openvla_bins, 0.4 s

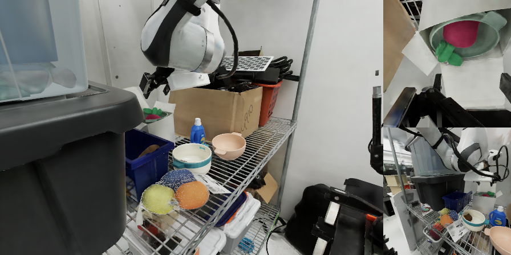R -124 -115 677, -45 50 74, -74 26 -62, 71. Camera 360, -1 -93 -37

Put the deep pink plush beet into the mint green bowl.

128 128 128 128 128 128 213
